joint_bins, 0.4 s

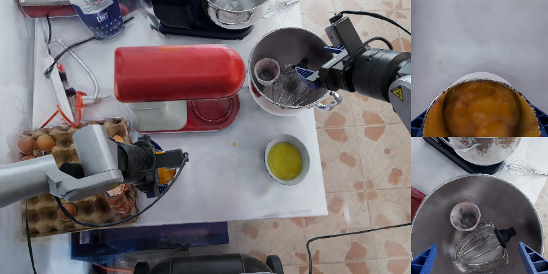R joints -37 -74 23 -97 97 -56 81, 514 -290 268, 55 34 -76, 52 -86 0, 81. L joints -68 59 -87 -109 -107 -46 -75, 321 90 77, 4 -33 -94, -99 -12 0, 90. Camera 188 -21 1005, 22 -1 -98, -7 -100 0

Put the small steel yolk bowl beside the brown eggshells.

128 128 128 128 128 128 128 204 141 121 133 139 121 129 134 196
